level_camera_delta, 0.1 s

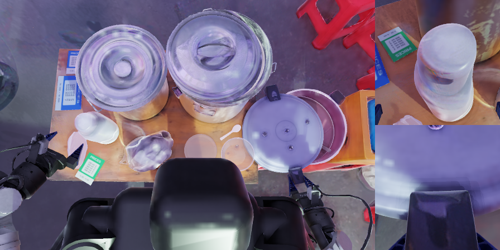R 464 1133 -20, -17 50 85, 98 0 20, 53. L -416 905 113, 33 59 74, 91 0 -41, 103. Camera 1151, 0 98 18, 100 0 0

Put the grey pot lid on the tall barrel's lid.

R498499495502503501460
